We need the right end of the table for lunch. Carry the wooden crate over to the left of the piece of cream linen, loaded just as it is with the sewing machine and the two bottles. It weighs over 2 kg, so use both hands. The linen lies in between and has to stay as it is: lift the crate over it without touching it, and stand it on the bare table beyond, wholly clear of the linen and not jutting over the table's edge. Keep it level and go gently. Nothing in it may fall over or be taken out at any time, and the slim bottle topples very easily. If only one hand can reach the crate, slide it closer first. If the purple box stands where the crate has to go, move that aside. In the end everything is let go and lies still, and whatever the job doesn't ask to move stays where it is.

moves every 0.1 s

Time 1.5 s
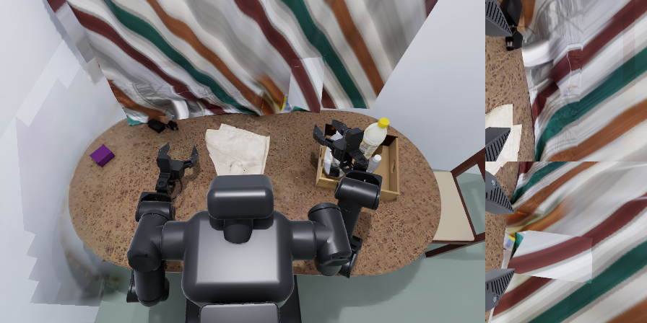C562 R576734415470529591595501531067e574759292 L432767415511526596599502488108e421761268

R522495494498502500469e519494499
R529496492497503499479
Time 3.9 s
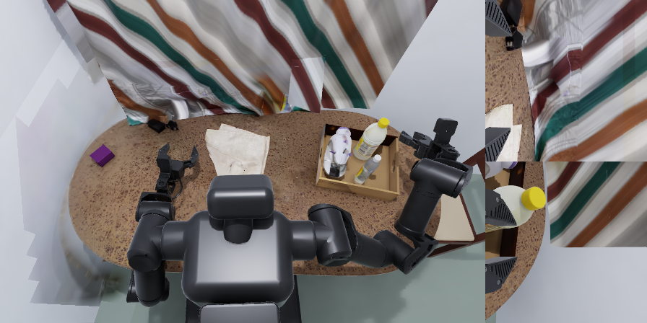C562 R657735402506561579600503491042e614731295 L432767415511526596599502488108e421761268

R523521504496505500500
R520524505496504500500e504494501
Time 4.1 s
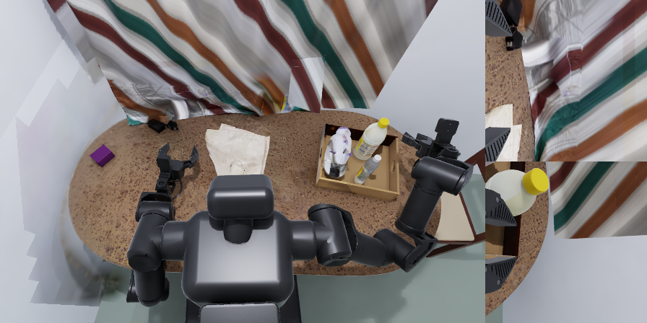C562 R662739403509562578599502487042e614731296 L432767415511526596599502488108e421761268

R515528508496503500500e502497501
R511531508496503500500
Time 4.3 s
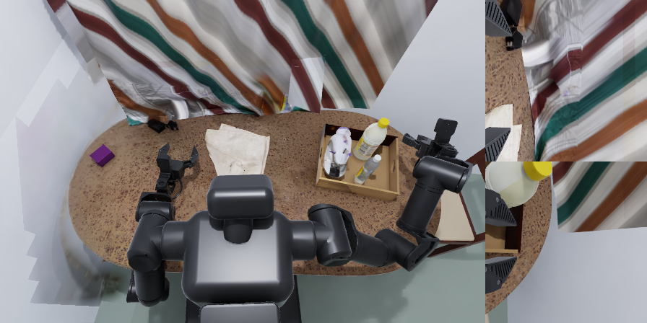C562 R665744404511564576599501485042e615730296 L432767415511526596599502488108e421761268

R507534510497503501500
R506534511498502501500
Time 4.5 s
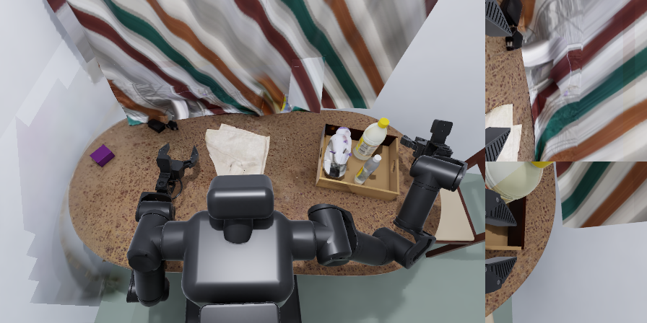C562 R666751407512566574599501483042e614731298 L432767415511526596599502488108e421761268

R506536512498502501500
R506533510497502500500
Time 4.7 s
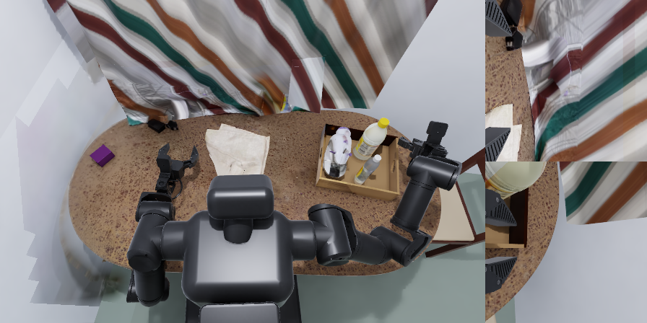C562 R668757409513567573598501481042e612733299 L432767415511526596599502488108e421761268

R502522507
R502517506499501500500
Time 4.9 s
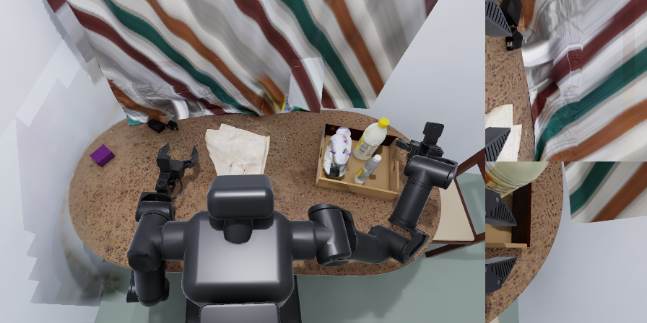C562 R668761410514568572598500481042e612733300 L432767415511526596599502488108e421761268

R504516506499502500500
R502517505
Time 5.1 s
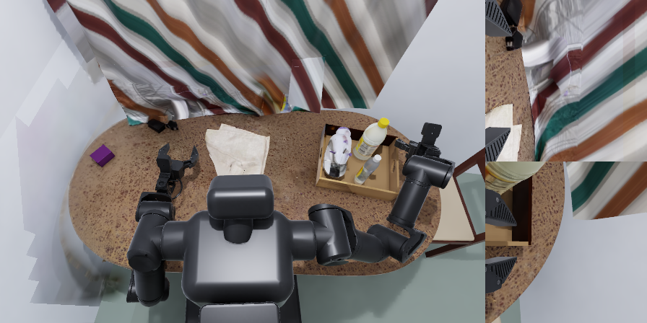C562 R669764411515568572598500480042e611734301 L432767415511526596599502488108e421761268

R501511504
R501510503
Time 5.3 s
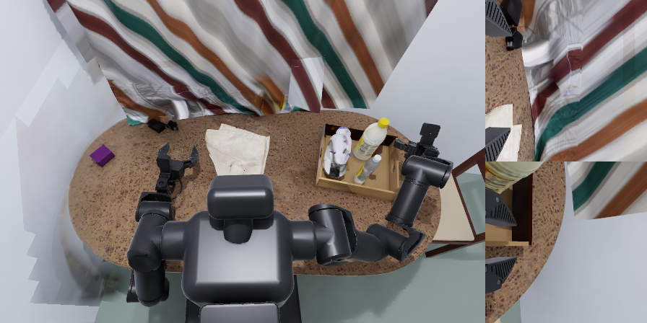C562 R669766412515568572598500479042e611734302 L432767415511526596599502488108e421761268

R502509503499501500500
R501509502
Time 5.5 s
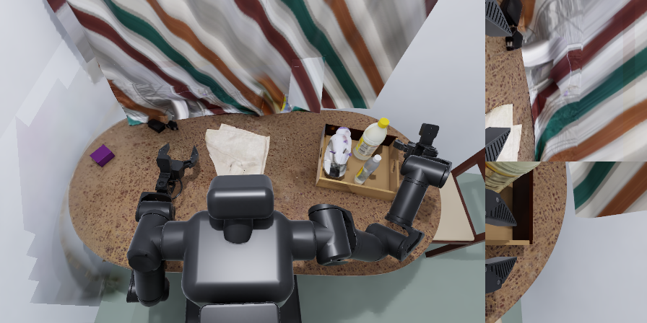C562 R670768413515569571598500479042e611734302 L432767415511526596599502488108e421761268

R501508503
R501507502
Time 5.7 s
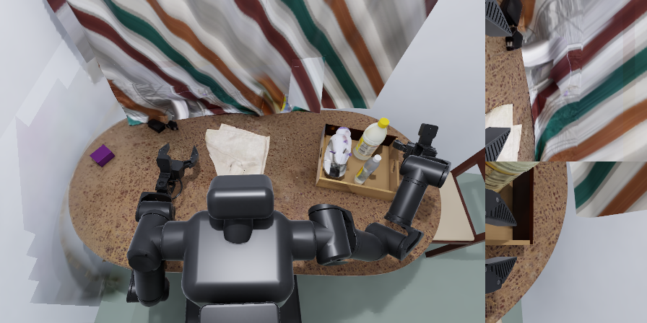C562 R670769413515569571598500479042e610735303 L432767415511526596599502488108e421761268

R501506502499501501500
R501506502
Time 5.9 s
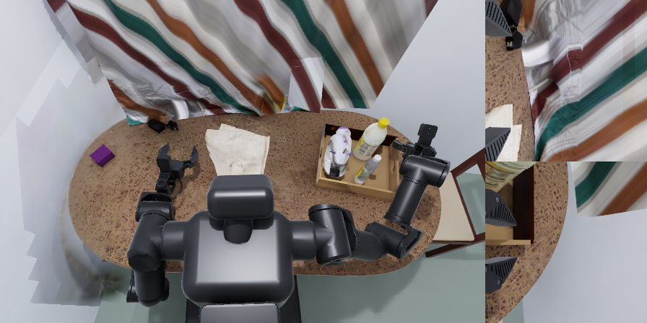C562 R670770413515569570598501478042e610735303 L432767415511526596599502488108e421761268

R501504501
R501502500
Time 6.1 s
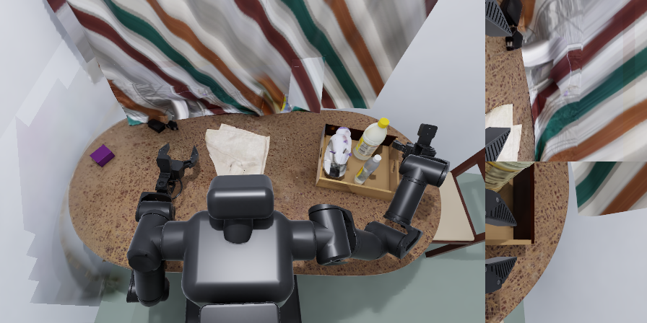C562 R670771414515569570598501478042e610734304 L432767415511526596599502488108e421761268

hold
hold
R500504501
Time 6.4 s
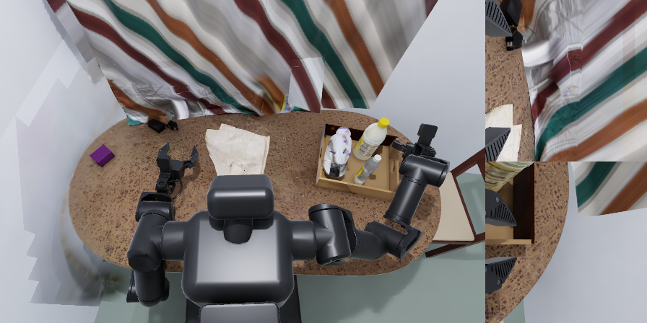C562 R670771414516569570598501478042e610735304 L432767415511526596599502488108e421761268

R500507502
R501516505
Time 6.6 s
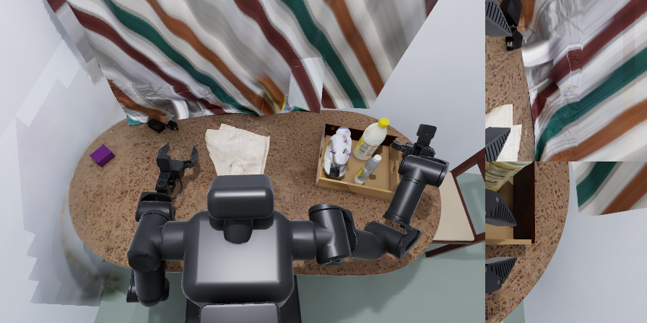C562 R671773414516569570598500478042e610735304 L432767415511526596599502488108e421761268

R502522506
R501526507
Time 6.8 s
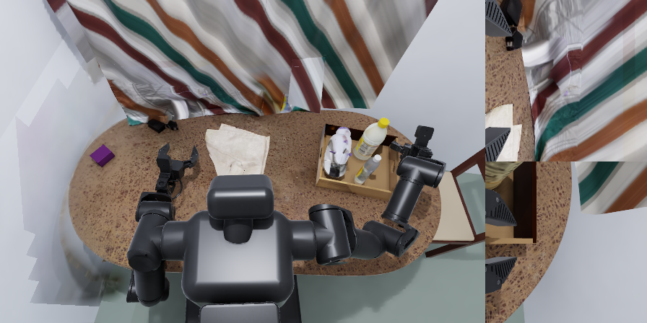C562 R671777416516569570598500478042e609736305 L432767415511526596599502488108e421761268

R501523506
R500519505
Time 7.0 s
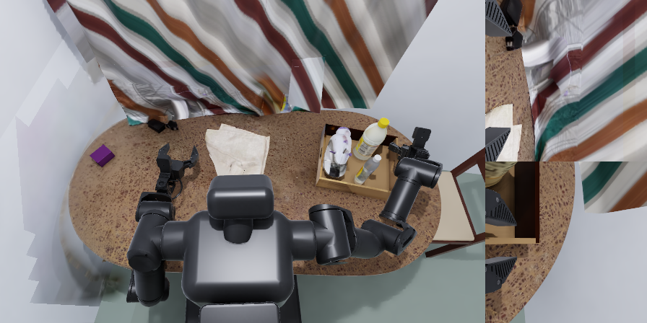C562 R671782417516569570598500478042e608736306 L432767415511526596599502488108e421761268

R500516504
R500513504
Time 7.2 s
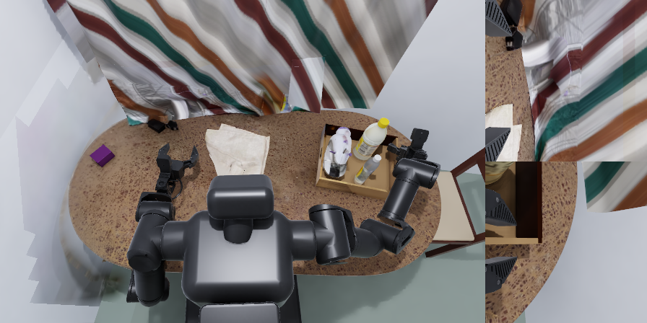C562 R671784418516569570598500478042e608736307 L432767415511526596599502488108e421761268

R500511503
R500509503
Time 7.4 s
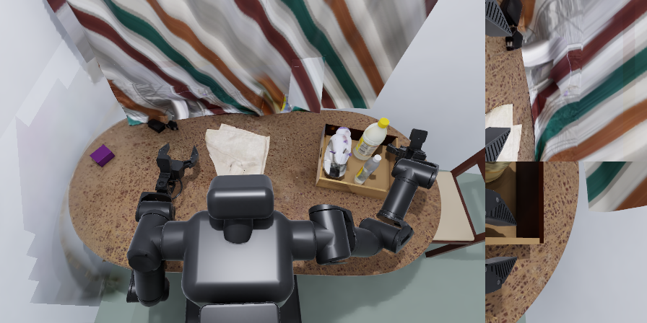C562 R672786418516569570598500478042e607737308 L432767415511526596599502488108e421761268

R500508502
R500505501
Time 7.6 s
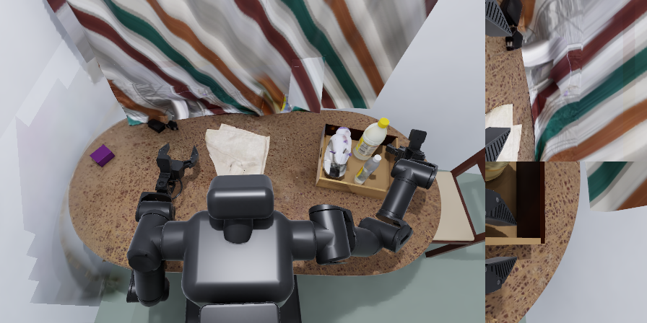C562 R672788419516569570598501478042e607737308 L432767415511526596599502488108e421761268

R500505501
R501507502
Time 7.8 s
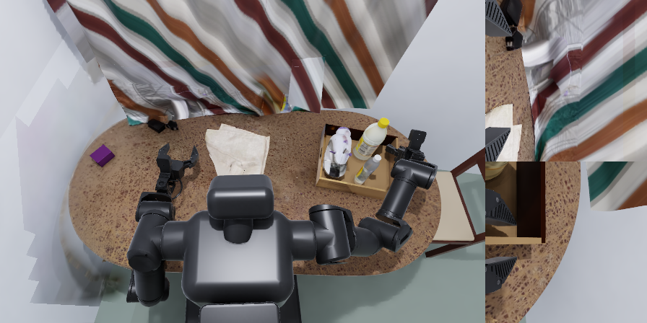C562 R672788419516569570598500478042e607737309 L432767415511526596599502488108e421761268

R500507502
R499504501
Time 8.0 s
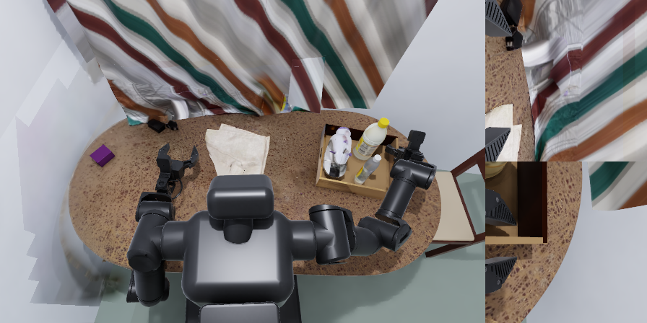C562 R672790419516570570598501478042e607737309 L432767415511526596599502488108e421761268

hold
hold
hold
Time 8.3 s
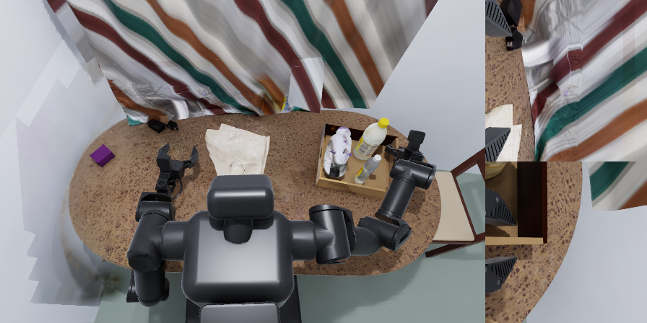C562 R672790419516570570598501478042e607737309 L432767415511526596599502488108e421761268

R500500500500500499460 L502500500500500500460
R500500500500500500460 L504500499499500500460
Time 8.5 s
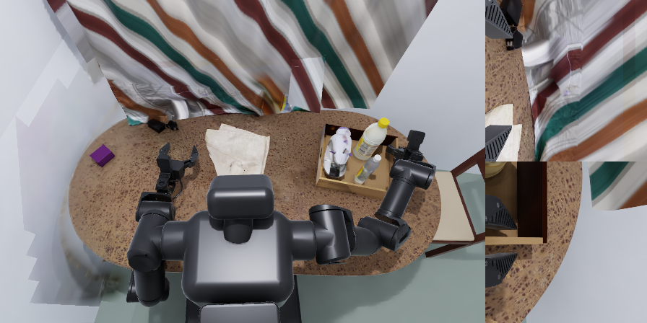C562 R672790419516569570597500478021e607737309 L432768415511526596599502488097e421760268

R500500500500500500470 L509499498498501500460e483496502
R500500500500500500489 L513497498498501501460e478495503
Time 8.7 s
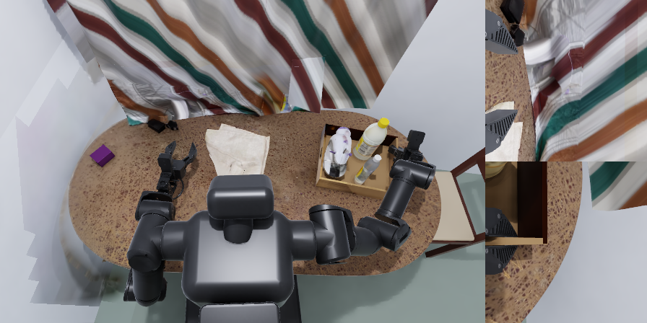C562 R672790419516569570597500478009e607737309 L434768415511528595599501488068e418760268

R500500500500500500493 L518498496498502502460
R500500500500500500493 L523498495497503501469
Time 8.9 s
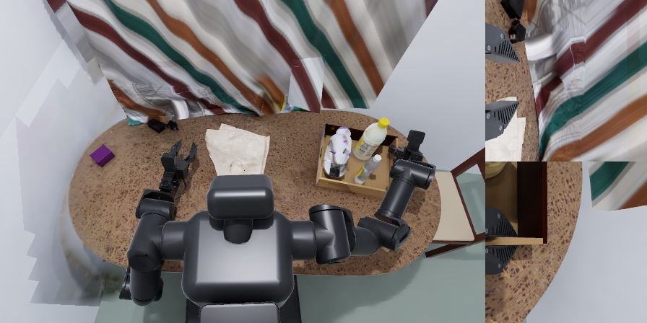C562 R672790419516569570597500478009e607737309 L438768414512530595599502487045e416760269

R499500500500500500493 L526497495496503501481
R498500500 L528495495496503501493e491501512
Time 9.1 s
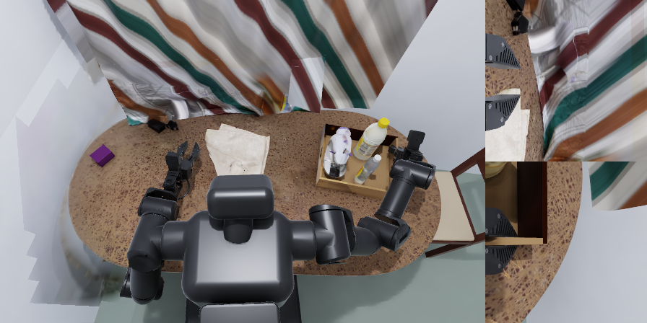C562 R672790419516569570597500478009e607737309 L443768413514534593599502485034e416760270

R495500499 L533495494496503501500e492501515
R493500499 L535495494495503503500
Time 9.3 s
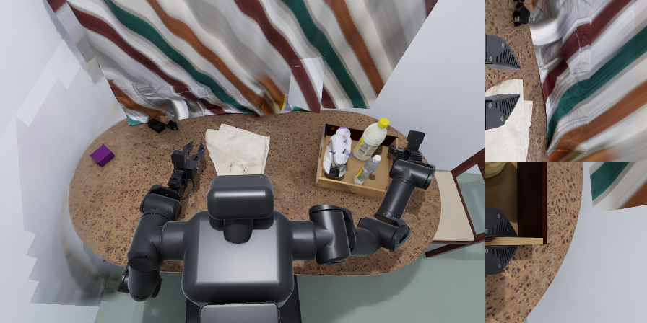C562 R671790419517570570597500477009e606738308 L449768412514538592599503483033e414760273

R490500499500501500493 L538495493495504502500
R487500499 L538492494495504501500
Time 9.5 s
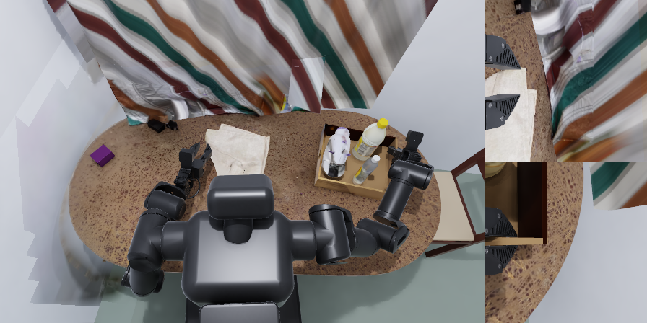C562 R670790418518570569597499476009e605739308 L456768411516542589598504481033e416762277

R483500500501501501492 L538494494495504501500
R482500499501502501492 L538492494495504501500e513506526
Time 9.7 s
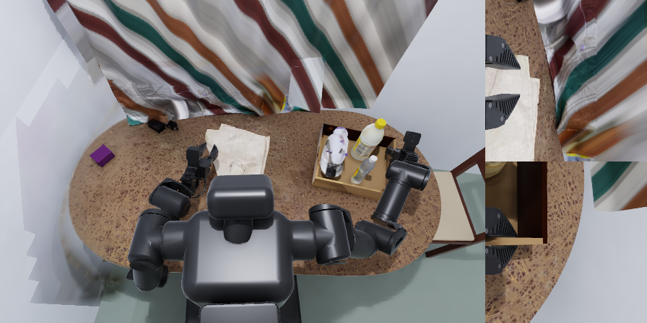C562 R668790417519570569597499474009e604741306 L464767410518546587598503478033e419763282

R480500499 L538494493495503501500e514505528
R480500499500501501492 L536492495496503501500
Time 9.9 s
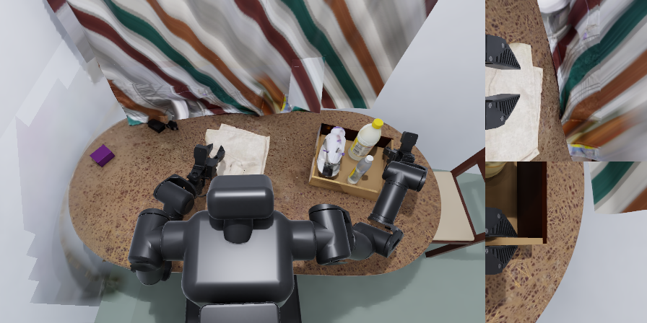C562 R665790417520570569596499473009e602743305 L471767408519550585597504476033e422764287

R480501499 L538494494495504501500
R480500500501501501492 L537494493495503501500
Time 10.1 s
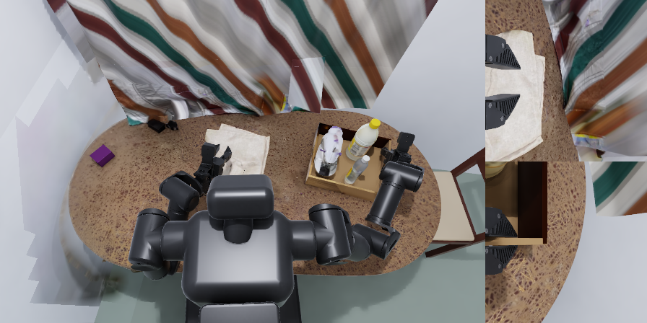C562 R662790416521570569596499471009e600744304 L478766407520554582597503474033e428765292

R480500499501501501492 L537495492495503501500
R480501499501501501492 L537498491495504501500e525499521
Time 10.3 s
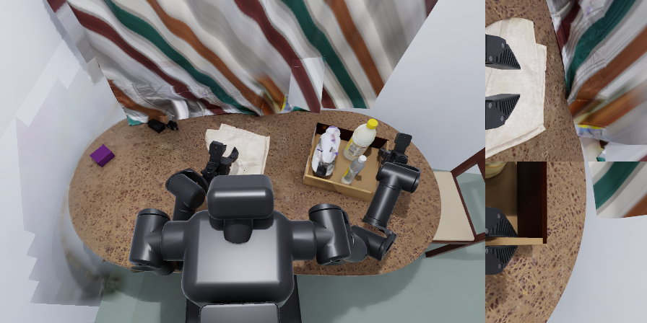C562 R659789415522569568595500470009e598746303 L486765405522557579596503472033e435765296

R480501499500501501492 L536500491495503501500e523498519
R479501499500501501492 L532501492495502502500
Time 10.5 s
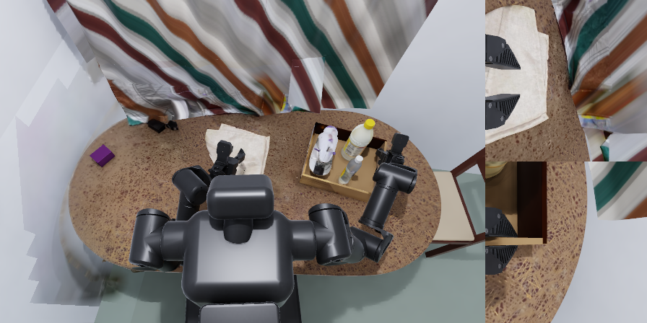C562 R657789415523570568595499468009e596748303 L492766404522560577595503470033e439765300

R479501499500501501492 L535502489495503501500
R479501499501501501492 L533503489495503501500
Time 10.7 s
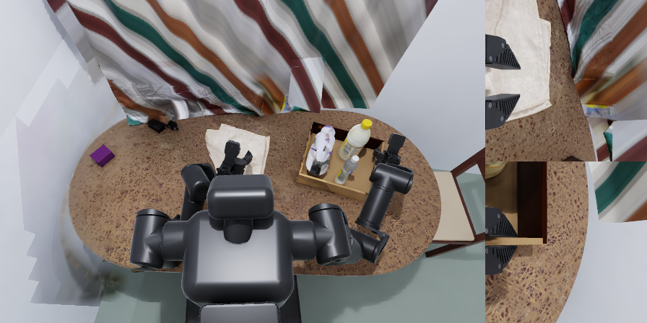C562 R653789414524569568594499467009e593750302 L500766401524563574595502468033e441764304

R479501499501501501492 L532505489495503502500
R479501498500501501492 L531506490495502502500
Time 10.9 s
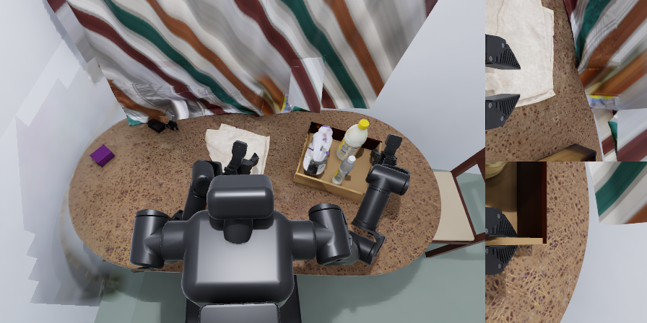C562 R651789413525569568594500465009e590751302 L506767399524566571594502467033e442763308

R479502498500501501492 L532506488495502502500
R479502499500501501492 L533506487495503502500
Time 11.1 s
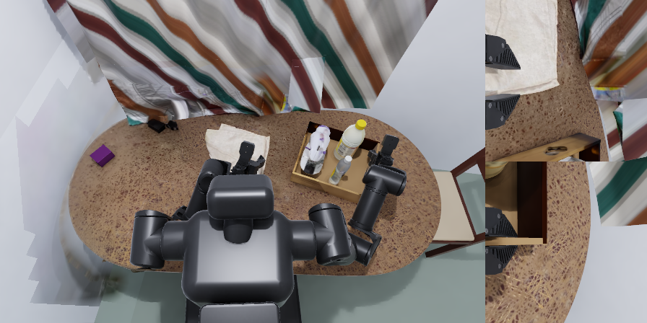C562 R648789412527569567593499464009e588753301 L513768397525569569594501465033e443762312

R479502499500501501492 L534506487496503502500
R478502499500501501492 L533505487496503502500
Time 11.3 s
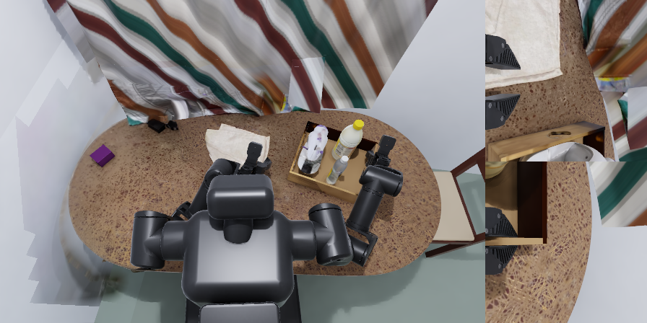C562 R645789411528569566592499462009e586754301 L519769394525571566593501464033e443761316

R484502500 L521503491497502501500e495493520
R484502501 L517503494498502501500e498494516
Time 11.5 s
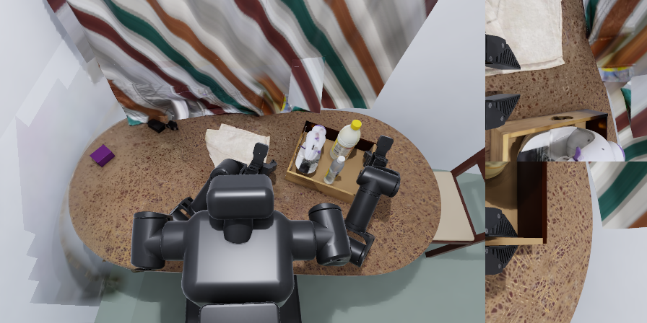C562 R643789411528569566592499461009e584755301 L524769393526572564593500462033e443760319

R483502500500500501492 L517505493498502502500
R483502500 L517503492
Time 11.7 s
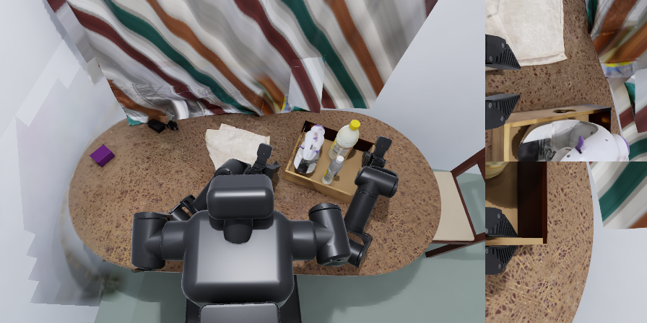C562 R641789410529569566592499460009e582756300 L527770391526573563592500461033e444759321

R484502501 L514501494498501501500e500494514
R486502501500500501492 L512502495e497492517
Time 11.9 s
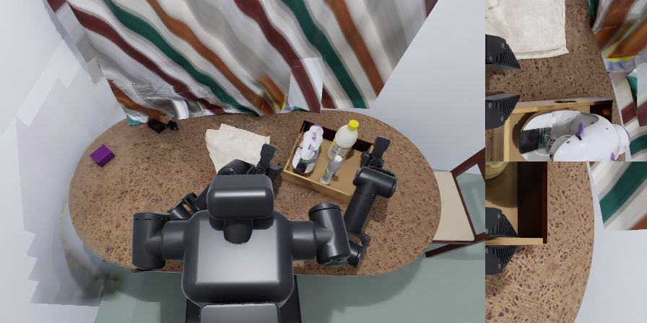C562 R640789410530569566591499460009e581756300 L530770390527575561592499461033e444758323

R486502501 L510502497499501502500
R487502502e501500495 L507503497
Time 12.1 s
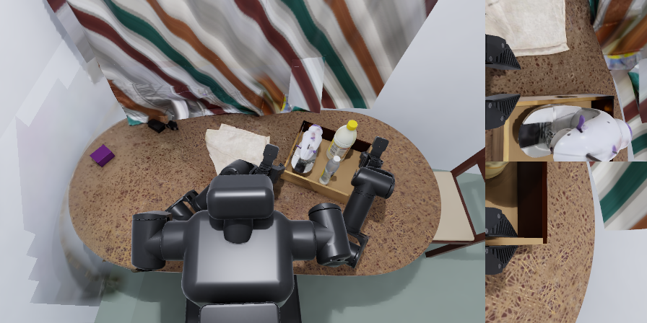C562 R639789410530569566591499459009e580757300 L532771389526575560592500460033e444757325

R488502502e504499494 L507501498e495494513
R489502502 L506501498e490492518
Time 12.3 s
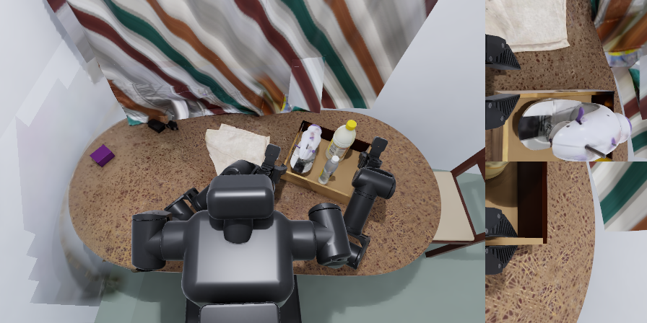C562 R638789410530569566591500459009e580757299 L534771389527576560592499460033e443756327

R489502501 L505502499500501501500
R489502502500499501492 L505502498
